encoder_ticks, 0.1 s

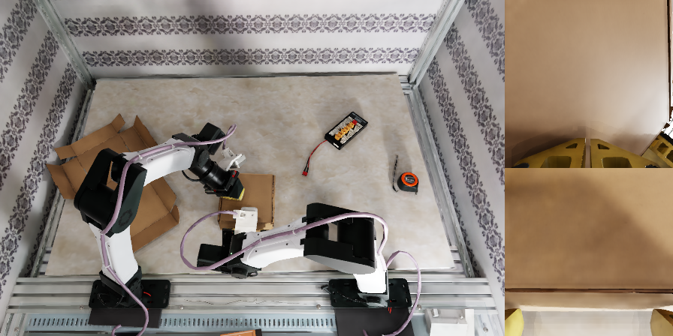R joints 81 112 61 -35 43 83, 161 7 23, 69 -5 -72, -6 -100 2, 69. L joints -28 108 67 -41 40 -10, 251 31 63, -22 -60 -77, -33 -69 64, 0. Camera -179 -23 966, 50 1 -87, 0 -100 -2
2970,3322,2737,1651,2537,2988,69,1731,3273,2813,1587,2506,1937,0

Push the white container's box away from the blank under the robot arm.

2957,3319,2737,1671,2539,2969,70,1726,3282,2797,1582,2485,1927,0
